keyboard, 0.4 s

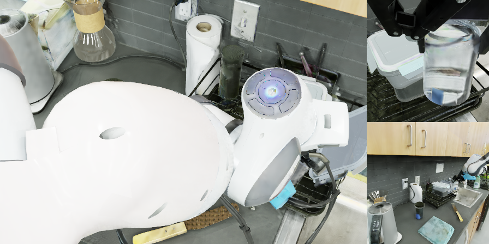R 216 684 523, 32 86 40, 62 14 -77, 72. Camera 918, 0 76 65, 100 0 0

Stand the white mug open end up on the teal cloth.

> a47 f3 s7 i1 e2 j8 x41
